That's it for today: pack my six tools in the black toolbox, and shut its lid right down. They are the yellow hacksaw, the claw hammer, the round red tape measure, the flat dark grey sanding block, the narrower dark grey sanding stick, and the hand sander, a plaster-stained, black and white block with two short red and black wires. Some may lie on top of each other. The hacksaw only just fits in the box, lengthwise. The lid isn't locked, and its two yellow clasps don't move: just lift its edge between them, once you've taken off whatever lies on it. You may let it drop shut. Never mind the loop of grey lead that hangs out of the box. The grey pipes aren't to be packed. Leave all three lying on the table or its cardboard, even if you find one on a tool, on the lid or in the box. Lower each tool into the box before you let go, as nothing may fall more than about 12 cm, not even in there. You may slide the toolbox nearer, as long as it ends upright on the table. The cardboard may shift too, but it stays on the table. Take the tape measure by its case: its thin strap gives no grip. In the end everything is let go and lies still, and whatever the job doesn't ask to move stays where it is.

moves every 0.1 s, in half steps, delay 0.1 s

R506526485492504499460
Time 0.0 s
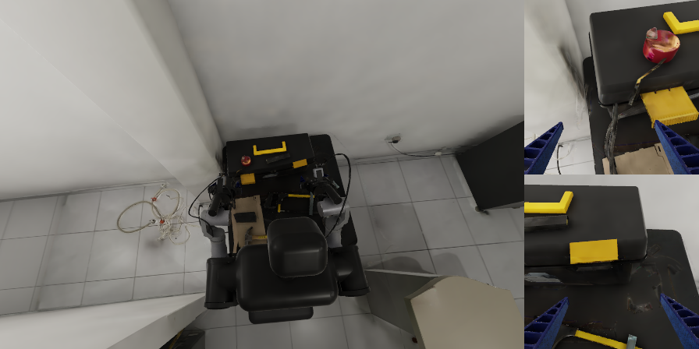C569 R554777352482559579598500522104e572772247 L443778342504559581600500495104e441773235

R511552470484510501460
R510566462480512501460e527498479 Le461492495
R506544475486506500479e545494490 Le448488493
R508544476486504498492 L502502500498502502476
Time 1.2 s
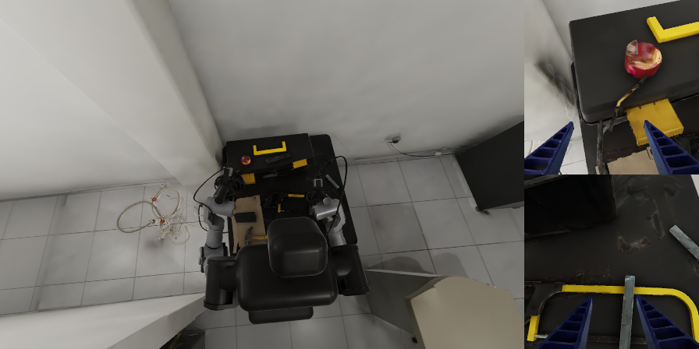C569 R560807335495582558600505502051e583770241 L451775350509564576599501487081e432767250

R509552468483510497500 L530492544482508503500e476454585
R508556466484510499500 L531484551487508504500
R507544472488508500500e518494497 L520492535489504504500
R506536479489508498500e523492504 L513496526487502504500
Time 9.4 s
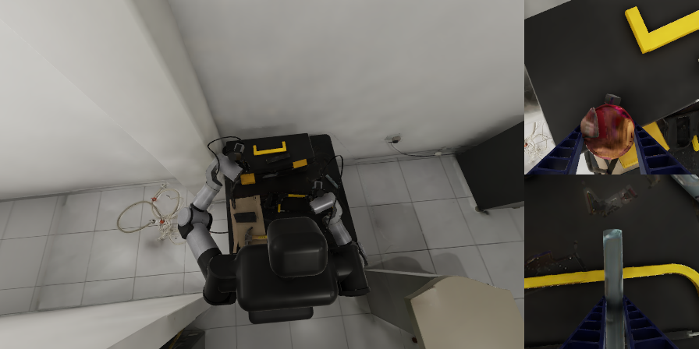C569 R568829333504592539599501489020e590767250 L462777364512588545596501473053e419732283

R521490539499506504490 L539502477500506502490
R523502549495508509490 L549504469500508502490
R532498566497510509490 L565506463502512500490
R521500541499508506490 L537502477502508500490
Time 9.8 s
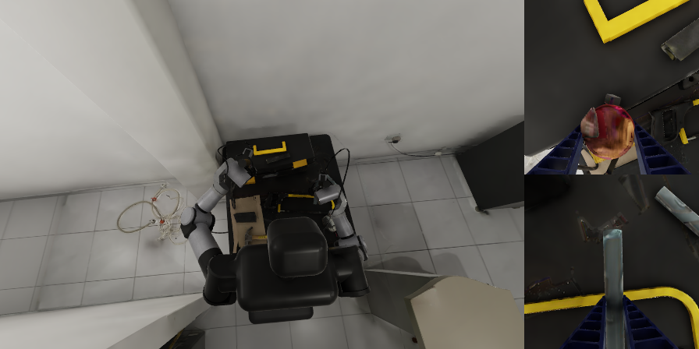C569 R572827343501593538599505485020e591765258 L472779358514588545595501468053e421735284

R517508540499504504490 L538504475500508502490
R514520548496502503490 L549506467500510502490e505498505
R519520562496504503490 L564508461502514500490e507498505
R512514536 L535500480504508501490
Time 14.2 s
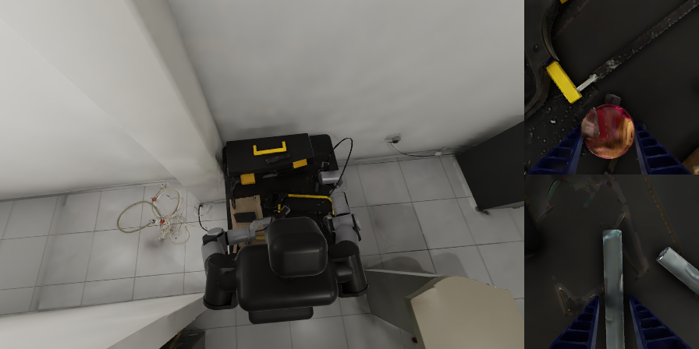C569 R579840365499594534598508481036e583756281 L517840302528589535578500438061e437764261

L499500504
hold
hold
hold
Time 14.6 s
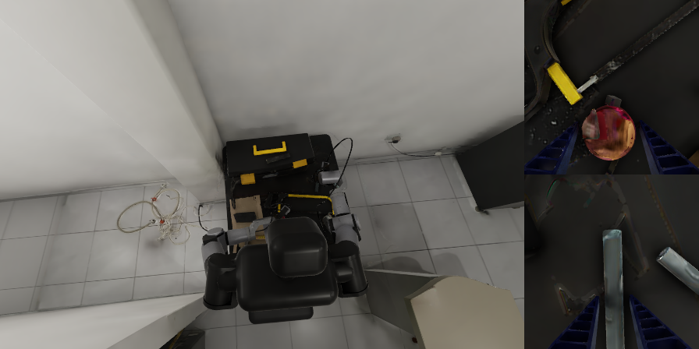C569 R579840365499594534598508481036e583756281 L517840302528589536578500438069e437764261

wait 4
L497470496500502500500
L497440492500504500500
L501422494502506500500
L503448495
L501454516500504498481
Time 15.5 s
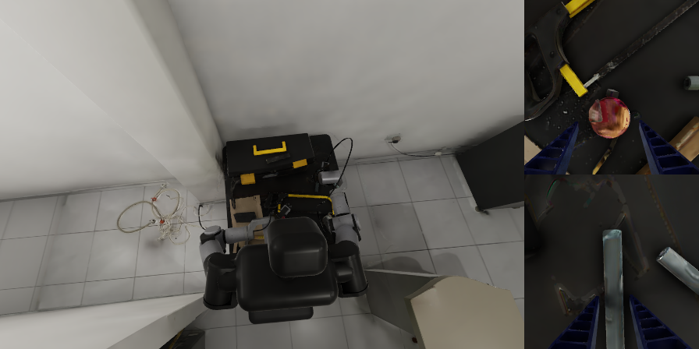C569 R579840365499594534598508481036e583756281 L516830300529589535577501436069e434762263

L493446532498504498481
L492434546500502498488
L497458529
R494474491506496501500 L494450550499502496500e496484521
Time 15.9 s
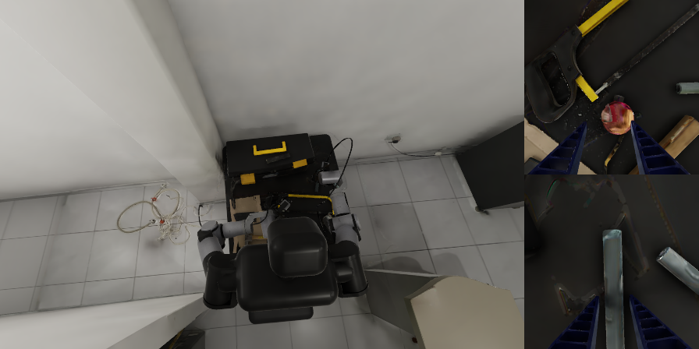C569 R579840365499594534598508481036e584756280 L515820305530589533575499434051e433758269

R489450484513492502500 L488434569497502496500e496472533
R478446475527492503464 L486430582499498496500
R466452469538492506464 L489444565
R454472459538492508478 L489454557498500498500
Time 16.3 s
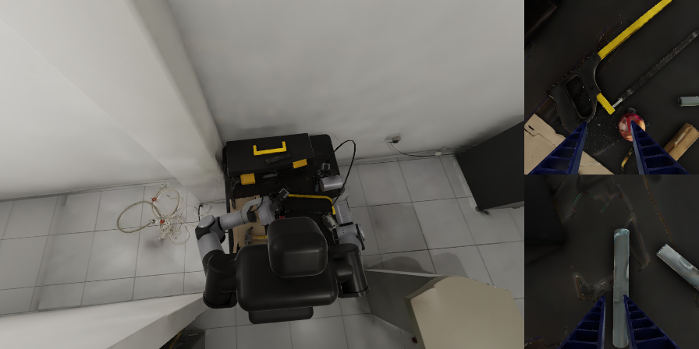C569 R576832361496588547598512487012e589762268 L513808317533589531574496433051e432753275

R448482466538492510500 L491454554
R439480474532490507500 L489454555497500496500
R433476479527488503500 L489450557
R431470488525488504500 L490452559
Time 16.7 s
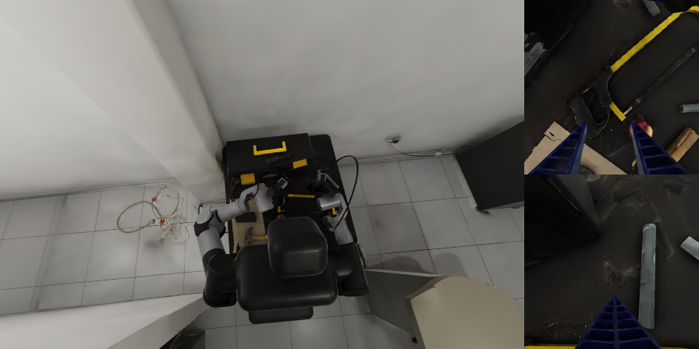C569 R566827355488573567598519497000e589768247 L512799327535589528573493433051e433747281

R435472489518486501500 L491452554500502498500
R432468495516486499500 L489452555497502496500
R431464498518486499500 L486450559498502498500
R455478496512490500500 L491468540
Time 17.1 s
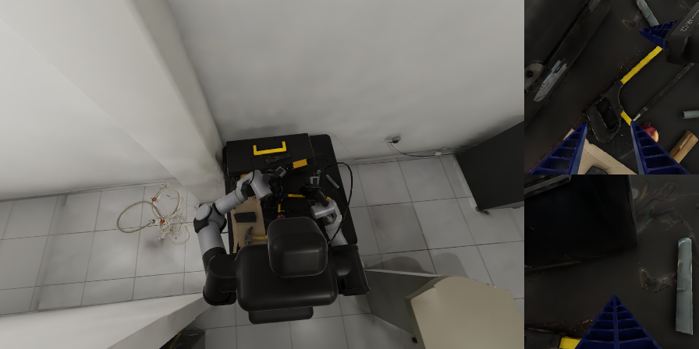C569 R552821354481563575598519509000e585769241 L510790338537589526572491431051e434740286

R455480498510490500500e506498497 L491468540502504500500e515484514
R443472500514488498500e502500500 L490464546502510500500e517478517
R429464498516484497500 L488454559502510500500
R453476498510490500500 L492470538500506500500
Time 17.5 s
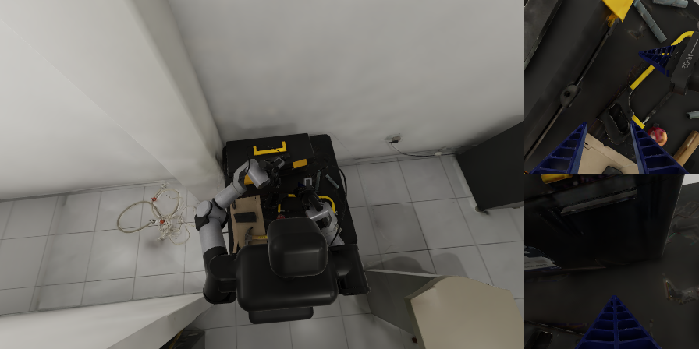C569 R542816353476556579597516518000e584770239 L507782348538589525568491427051e436735290

R455478498510490500500 L490472538504512501500
R445472497514488498500 L486470549507524503500
R434468495514486500500 L482464560509522503500
R440470496514486500500e501500506 L481470554511526504500
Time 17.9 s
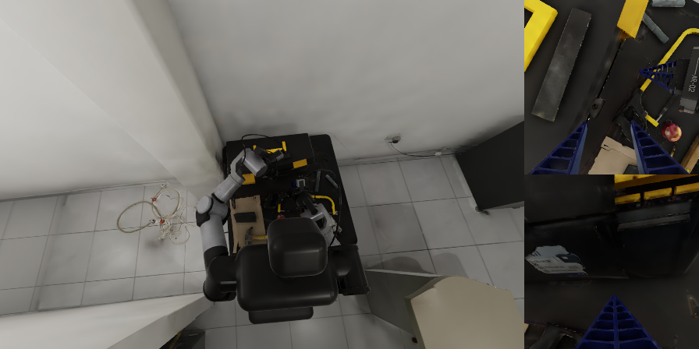C569 R531810353469549581595514527000e582770238 L504776357539589523558496419051e439728294

R441470498514488500500e502500510 L482476550511532506500
R441470498514488498500 L482478548511532506500
R447472497512488500500 L485482541511526506500
R461478499510492500500 L489488530509518505500
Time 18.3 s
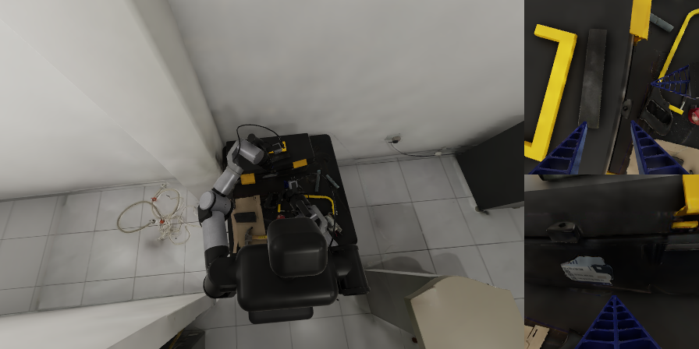C569 R520805352463542583593510537000e581771239 L500772367540589522538506408051e443720297

R470484501508494499500 L495492517504510501500
R471486499506494499500e506498513 L499496508502506500500
R476488500506494499500e511498514 L501498504
R480490499506494499500 L503496504
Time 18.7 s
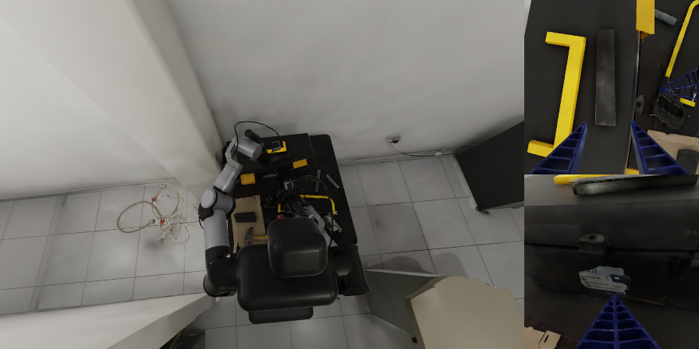C569 R513802352459538583591508541000e580771240 L498771370540589522531509405051e445717298

R484492499 L503496504502502500500
R488494500504498499500 L503496504
R488492500 L502498502500504500500
R488494500502496500500e510498512
